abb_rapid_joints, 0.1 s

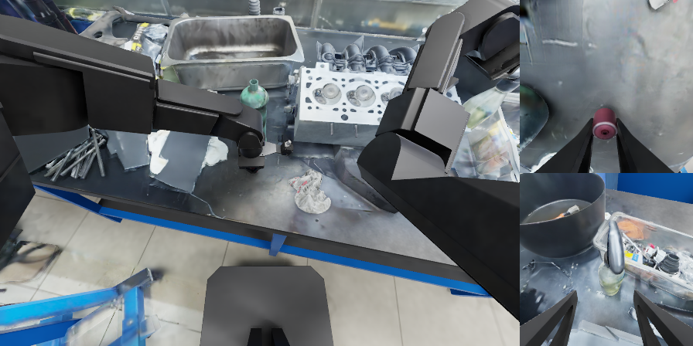R joints -52 3 -25 -65 48 -48 71, 645 -505 258, 14 -81 -57, -99 -17 -1, 63. L joints 76 -18 -115 84 68 -14 -59, 519 47 27, 2 0 -100, -100 -1 -2, 24. Torso joints 13. Base. Camera 219 24 515, 50 0 -87, 0 -100 -1
T_ROB_R: MoveAbsJ [-52.1,2.8,-24.9,-64.8,47.9,-48.3,70.7], vmax, fine, tool0;
T_ROB_R: g_MoveTo 63.2;
T_ROB_L: MoveAbsJ [75.8,-18.0,-114.6,84.1,68.3,-14.3,-58.9], vmax, fine, tool0;
T_ROB_L: g_MoveTo 24.1;
Set_torso [13.0];
Set_base [0.0,0.0,0.0];

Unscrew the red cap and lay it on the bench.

T_ROB_R: MoveAbsJ [-52.8,3.6,-25.3,-62.6,47.5,-48.9,69.8], vmax, fine, tool0;
T_ROB_R: g_MoveTo 63.3;
T_ROB_L: MoveAbsJ [75.0,-17.7,-114.3,83.5,67.6,-14.9,-59.4], vmax, fine, tool0;
T_ROB_L: g_MoveTo 0.2;
